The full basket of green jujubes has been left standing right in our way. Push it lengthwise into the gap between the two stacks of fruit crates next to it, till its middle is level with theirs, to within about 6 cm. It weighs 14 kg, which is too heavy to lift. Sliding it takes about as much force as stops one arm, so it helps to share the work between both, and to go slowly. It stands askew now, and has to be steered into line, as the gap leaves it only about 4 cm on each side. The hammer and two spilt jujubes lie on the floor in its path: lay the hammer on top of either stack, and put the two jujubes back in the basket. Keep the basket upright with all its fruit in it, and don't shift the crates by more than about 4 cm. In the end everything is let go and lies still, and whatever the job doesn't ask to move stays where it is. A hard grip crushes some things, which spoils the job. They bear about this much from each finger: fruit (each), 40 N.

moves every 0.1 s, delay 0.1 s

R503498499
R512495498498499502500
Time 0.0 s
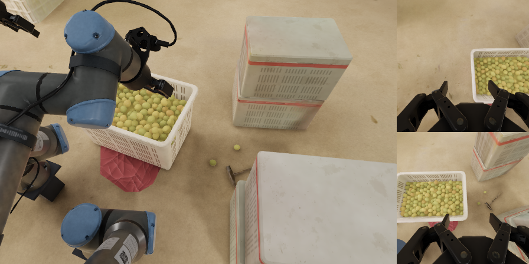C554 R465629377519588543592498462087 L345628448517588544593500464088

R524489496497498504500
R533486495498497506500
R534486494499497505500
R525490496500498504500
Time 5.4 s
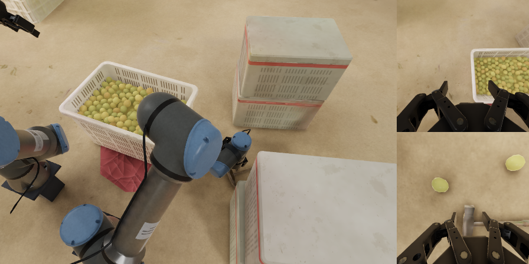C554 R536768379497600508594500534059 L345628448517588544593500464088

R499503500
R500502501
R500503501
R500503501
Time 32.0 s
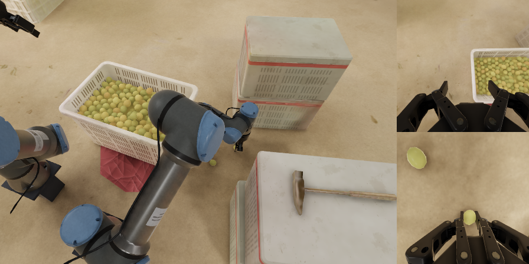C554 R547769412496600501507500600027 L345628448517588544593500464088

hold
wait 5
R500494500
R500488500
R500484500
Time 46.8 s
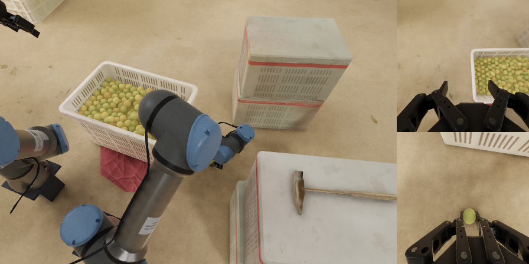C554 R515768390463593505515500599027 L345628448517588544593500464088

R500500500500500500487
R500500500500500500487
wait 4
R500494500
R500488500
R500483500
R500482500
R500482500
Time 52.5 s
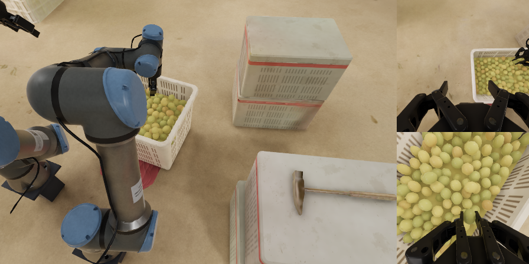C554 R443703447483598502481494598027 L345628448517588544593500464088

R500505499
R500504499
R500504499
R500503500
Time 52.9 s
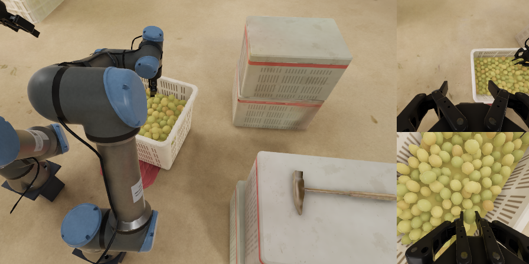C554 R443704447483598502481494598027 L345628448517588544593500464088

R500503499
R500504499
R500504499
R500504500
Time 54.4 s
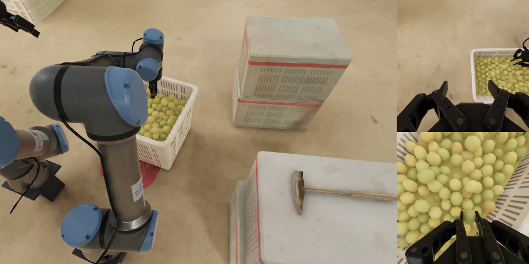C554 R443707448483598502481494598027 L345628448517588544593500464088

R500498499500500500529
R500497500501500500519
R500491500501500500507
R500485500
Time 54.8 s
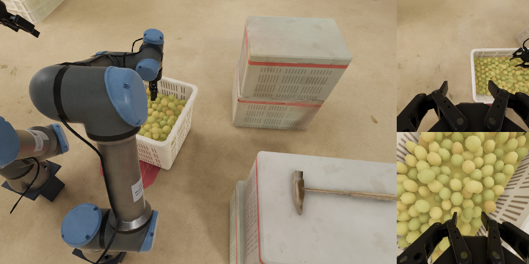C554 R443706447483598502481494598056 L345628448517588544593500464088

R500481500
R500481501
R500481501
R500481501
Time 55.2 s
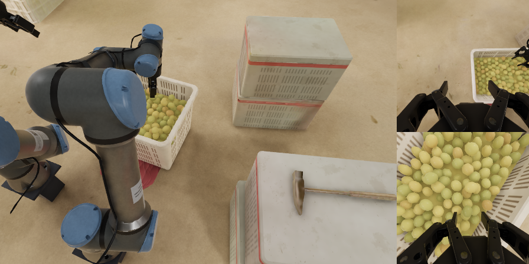C554 R443701447483598503481494598056 L345628448517588544593500464088

R500481501
R500487501
R500493500
R500498500
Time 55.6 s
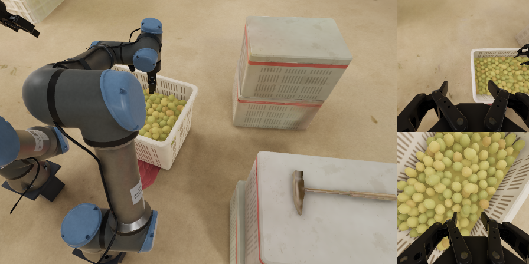C554 R443696447483598503481494598056 L345628448517588544593500464088

R500498500
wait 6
L500506500500499499500
L500522499498498497500
L501546496496496493500
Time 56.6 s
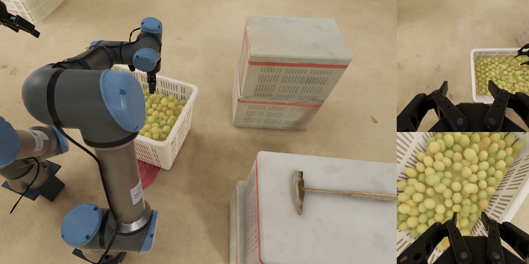C554 R443696447483598503481494598056 L345628448517588544593500464088

L502567493495494490500
L505583489494492488500
L508593485494490487500
L512597481493490486500
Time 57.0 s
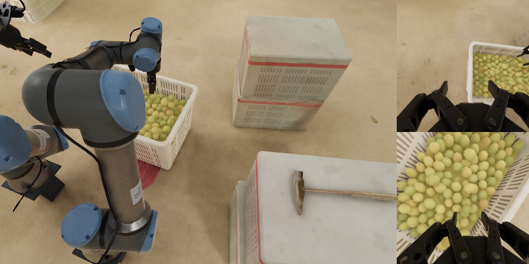C554 R443696447483598503481494598056 L347654445525588539595485472088

L515595477494489485500
L517587476494490486500
L517575478496491488500
L515558482497493490500
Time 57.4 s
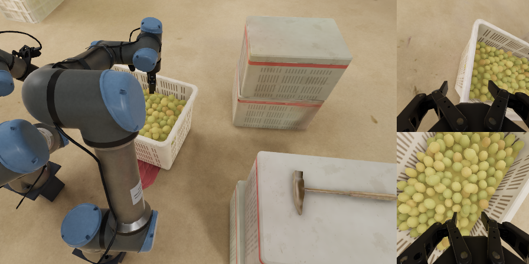C554 R443696447483598503481494598056 L352688437536586537593466486088

L511536488498495494500
L505515495499498497500
L501503499
hold
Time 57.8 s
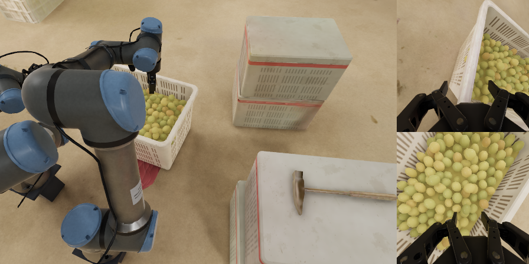C554 R443696447483598503481494598056 L356701433541584537591459492088

hold
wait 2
R499499501
R498499503499502500500
R495497507498504499500
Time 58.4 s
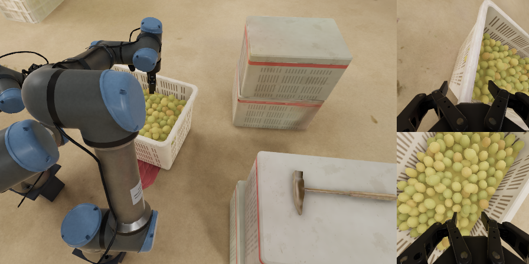C554 R443696447483598503481494598056 L356701433541584537591459492088

R492497511497507499500
R490496514497509498500
R488496516496511498500
R485494519495513497500
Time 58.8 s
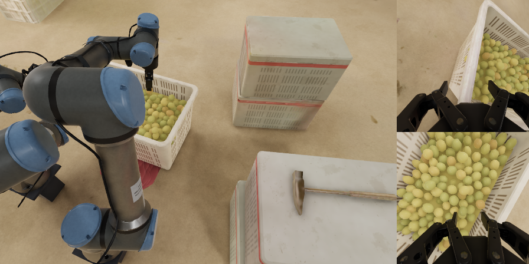C554 R440694451485599501491498600056 L356701433541583537591459492088

R482494521495515497500
R479493523495516497500
R477492523495518496500
R475491524494519496500
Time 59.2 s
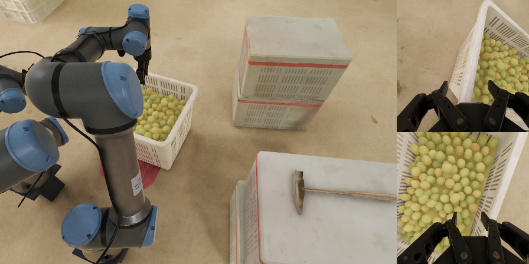C554 R433691458488599497510504599056 L356701433541583537591459492088

R473491524495520495500
R471491524495521494500
R468490523495522493500
R467490523495523493500
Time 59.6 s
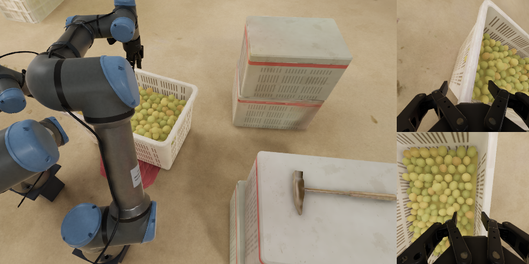C554 R423687466494600493536508593056 L356701433541583537591459492088

R465490521496523493500
R465490520497523492500
R463490518498523492500
R463491517498523492500
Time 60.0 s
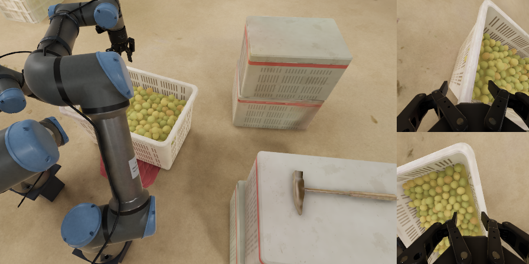C554 R412683473500599490559508580056 L356701433541583537591459492088

R462491514499523492500
R463491513499523491500
R463492510500522491500
R464492509501521491500
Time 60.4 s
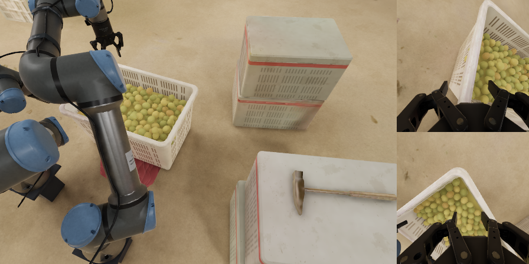C554 R399679478507599487581502559056 L356701433541583537591459492088

R465493507502520491500
R467493506502519492500
R469495504502518493500
R471495502502517493500
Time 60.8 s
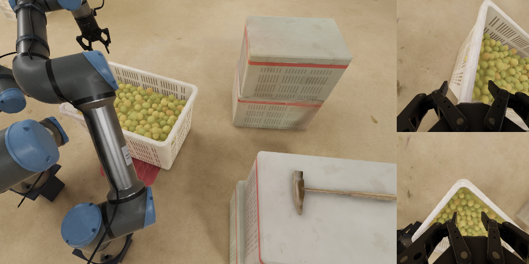C554 R385675480515598486594490533056 L356701433541583537591459492088

R473496501502516493500
R476496501502514494500
R479498501503512495500
R482498500503509495500
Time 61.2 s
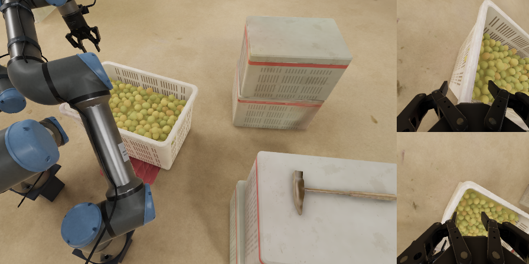C554 R377673480520597486597482515056 L356701433541583537591459492088

R485499500502507496500
R489500500501505497500
R493501500500504499500
R497502500
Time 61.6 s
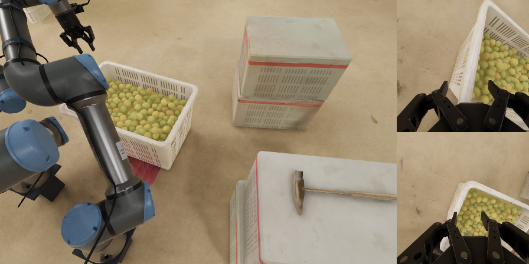C554 R371671480523596486597477504056 L356701433541583537591459492088

R498502501
R499502501
R500502501
hold
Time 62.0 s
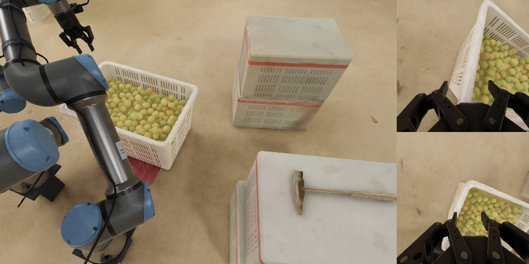C554 R370671480523596486597477503056 L356701433541583537591459492088

hold
hold
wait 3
R505531504500504494500
R517589509498511484500
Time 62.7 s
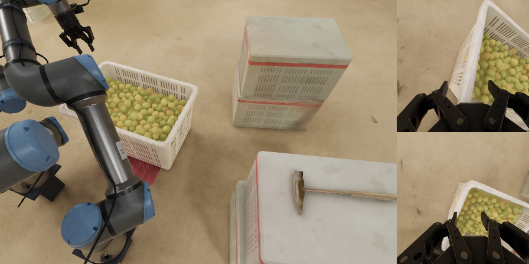C554 R370672480523596486597477503056 L356701433541583537591459492088

R522612508498513480500
R514572503498508487500
R504520500500502496500
hold
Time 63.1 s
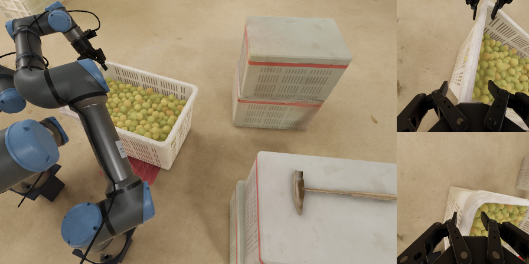C554 R377702483539590480591459492056 L356701433541583537591459492088

hold
R499498500
R499498500
R499498500
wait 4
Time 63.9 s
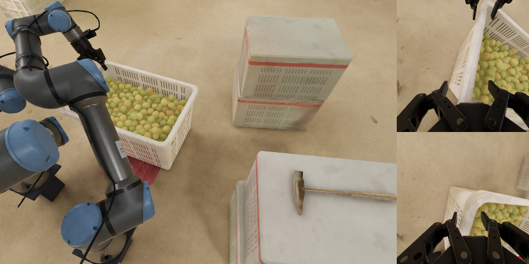C554 R377702483539590481591459492056 L356701433541583537591459492088

hold
R501500499 L501501499500500500469
R501501499 L502501499500500500469
R501501499 L503502499500500500470
R502502500 L503502499500500500488
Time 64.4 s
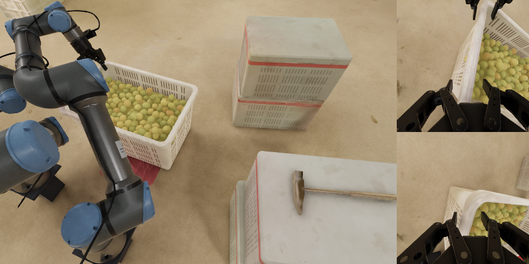C554 R377702483539590481591459492056 L356701433541583537591459492062

R502502499 L502502498
R502502500 L502502498
R503502500 L502502498
R503502500 L503502498
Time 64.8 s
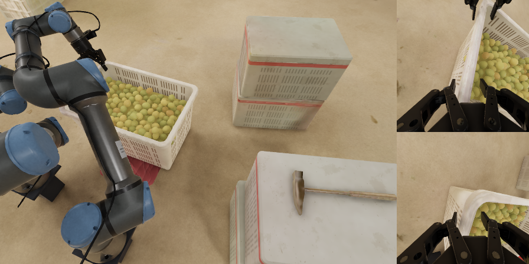C554 R377702482539590481591459492056 L357701432541583537591459492056

R503502499 L503502498
R502501499 L502502498
R502500500 L502501498
R503500500 L502500498
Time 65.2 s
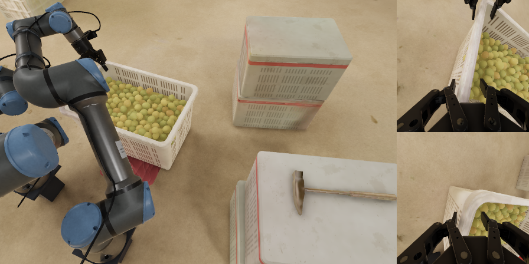C554 R377703482539590481591459492056 L357701432541583537591459492056

R503500500 L502500499
R503499499 L502501499
R503499499 L503500499
R503500499 L503500499
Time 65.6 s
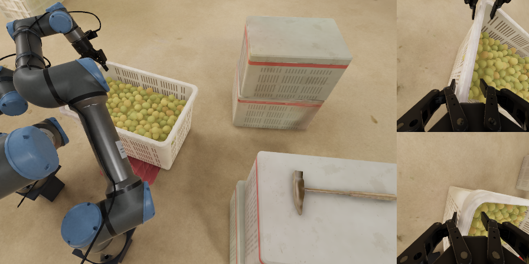C554 R378702482539590481591459492056 L358701432541583537591459492056

R502500500
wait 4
R501500500
R502500500 L501501499
R502500500
L502500499
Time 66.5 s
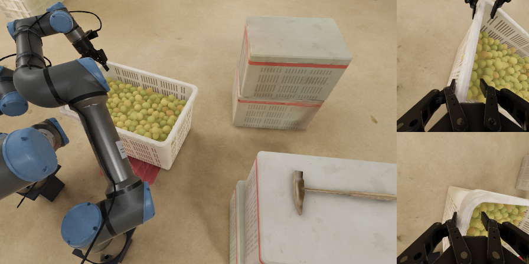C554 R379702482539590481591459492056 L359701431541583537591459492056

hold
hold
hold
hold
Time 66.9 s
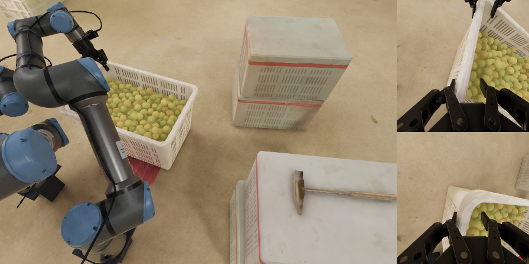C554 R379702482539590481591459492056 L359701431541583537591459492056

R501500500
R502500500 L501500500
R502499500
R502499500 L502500500
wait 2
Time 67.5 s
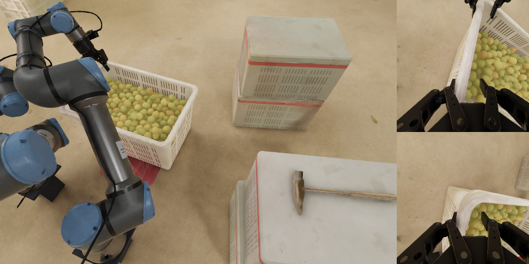C554 R379702482539590481591459492056 L359701431541583537591459492056

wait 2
R502499500
R502499500 L501500499
R503499500 L502500499
R503499500 L502500499
R503498500 L502500500
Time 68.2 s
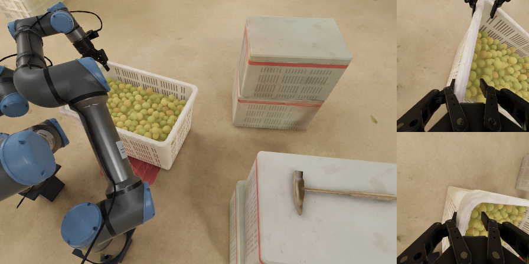C554 R379702482539590481591459492056 L360701431540584537591460492057

R503498500 L502500500
R503499500 L502500500
R503499500 L502500500
R503499500 L502500500
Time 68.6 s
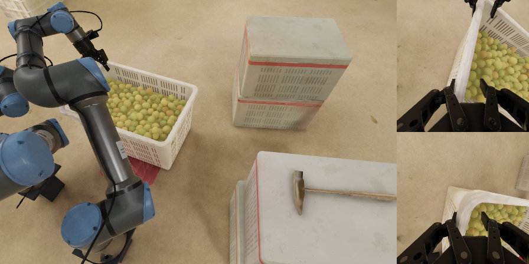C554 R379702482539590481591459492056 L360701431540584537591460492057

R503498500 L502500500
R503499500 L502499499
R503499500 L502499499
R503498500 L502500499
R500500500 L500500500
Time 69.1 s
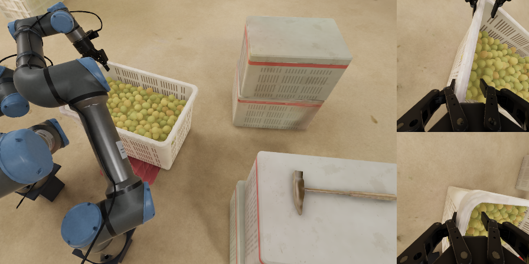C554 R379702482539590481591459492056 L360702431540584537591460492056

L500500500
R496502500 L494501502
R491504500 L495499501
R492504500 L496499501
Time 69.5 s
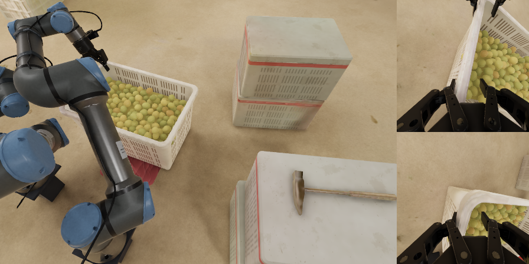C554 R379702482539590481591459492056 L359702431541584537591459492056

R495504500
R499503500
R499503500
R499503500
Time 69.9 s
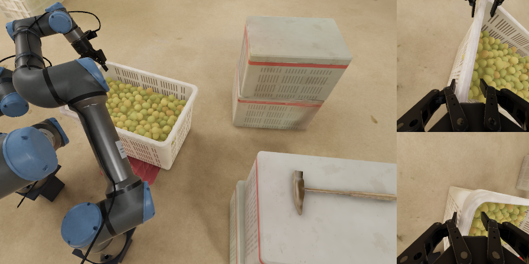C554 R377702482539590481591459492056 L359702431541584537591459492056

R499503500
R499502500
hold
hold
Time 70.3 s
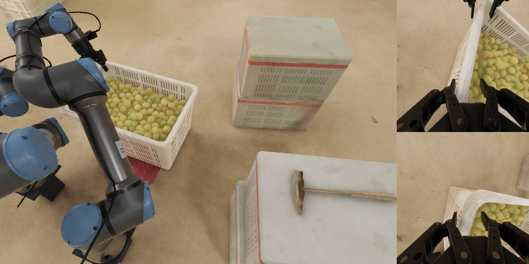C554 R377703482539590481591459492056 L358702431541583537591459492056

hold
R500500500
R501499500
R502499500
R502499500 L500499500
R502499500
R503498500 L501499500
R503498500
R503497500
R502497500
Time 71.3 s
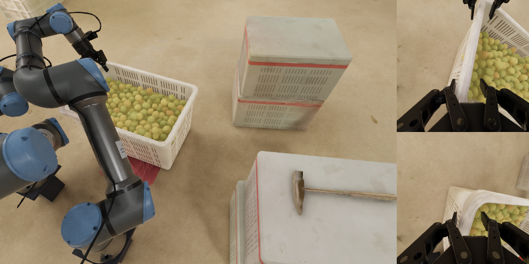C554 R378703482539590480591459492056 L359702431541583537591459492056

R503497500
R502498500
R503497500 L501500500
R502497501
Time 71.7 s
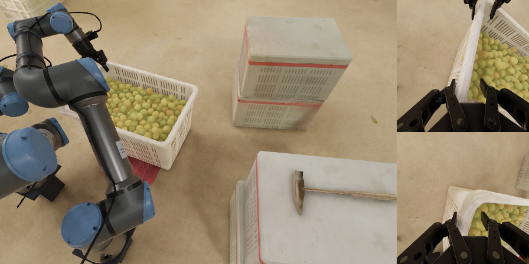C554 R378703482539590480591459492056 L359702431541583537591459492056

R503497501
R502497501 L500499500
R503498500
R502498500
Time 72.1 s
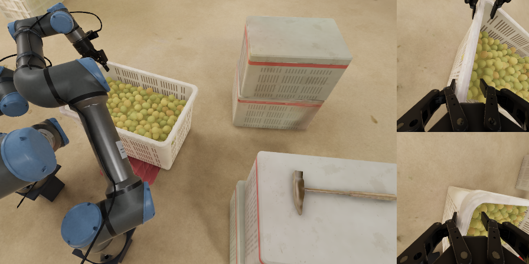C554 R379703482539590480591459492056 L359702431541583537591459492056

R503497500 L501500500
R502497500
R503497500
R502497500 L501500499
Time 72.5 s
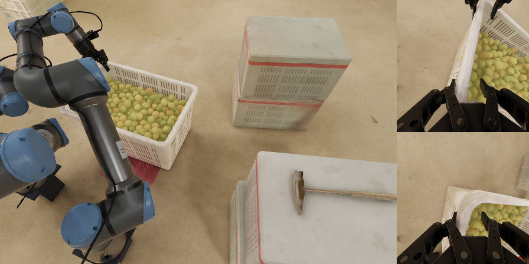C554 R380703482539590480591459492056 L359701431541583537591459492056

R503497501
R503497500
R503497500
R503497501
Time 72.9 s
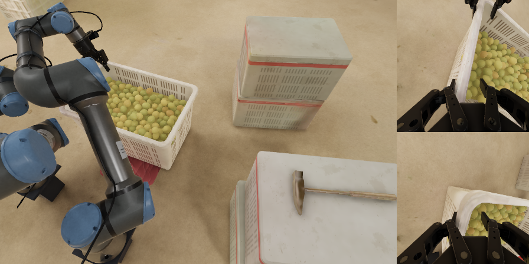C554 R380703482539590480591459492056 L359701431541583537591459492056

R502497501
R502497500
R503497500
R503498500
R503498500
R503497500
R503497500
R503497500
R503497500
R503498500
R503497500
R503497500 L501500500
R503497500
R503498500 L502500500
R503497500
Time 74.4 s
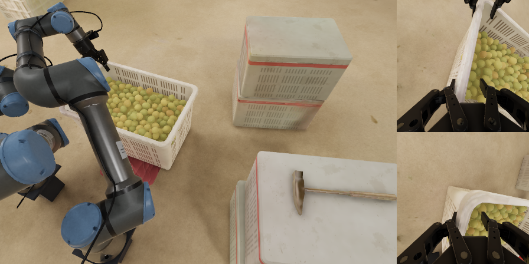C554 R380703482539590481591459492056 L359701431541583537591459492056

R503497500
R503498500
R503498500
R503497500
R503497500
R503497500
R503497500
R503498500
R503497500
R503497500
R503498500
R503498500
R503497500
R503497500 L501499500
R503497500 L502499500
R503498500 L502499499
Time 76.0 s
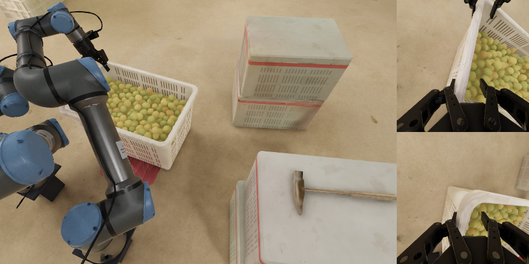C554 R380703482539590481591459492056 L360701431541584537591459492057

R503498500 L502499499
R503497500 L502499499
R503497501 L502499500
R500500500 L500500500
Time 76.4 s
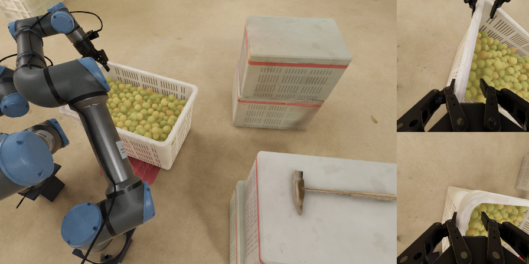C554 R380703482539590480591459492056 L360701431540584537591460492057

L500500500
L499502502
L494499502
L494500502
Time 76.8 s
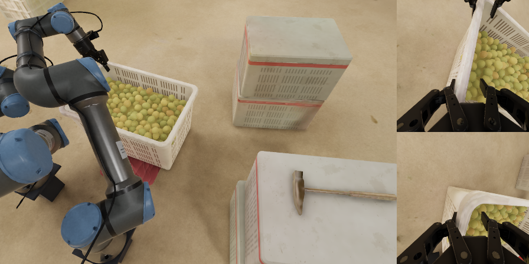C554 R380703482539590480591459492056 L360702431541583537591459492056

L495499501
hold
hold
L499499501
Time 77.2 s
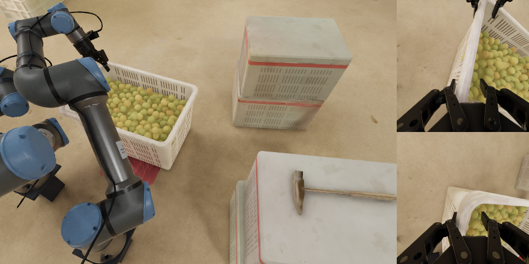C554 R380703482539590481591459492056 L359702431541583537591459492056

L499499502
hold
hold
hold
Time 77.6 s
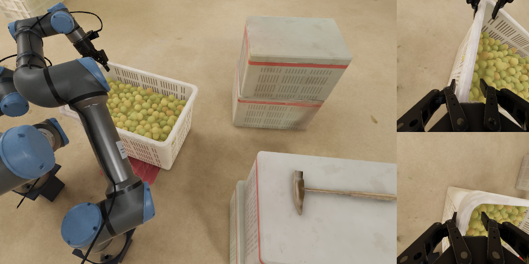C554 R380703482539590481591459492056 L359702432541583537591459492056

hold
L500500499
R501499500 L501499499
hold
R501499500 L501499500
R501498501
